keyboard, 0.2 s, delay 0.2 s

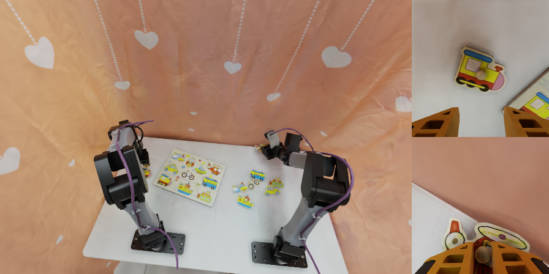R 329 757 553, -33 61 72, 89 -6 45, 11. L -276 735 416, 1 100 0, 95 -1 30, 33. Camera 811, 2 78 63, 100 -3 0

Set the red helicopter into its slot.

R> a2 f1 x11
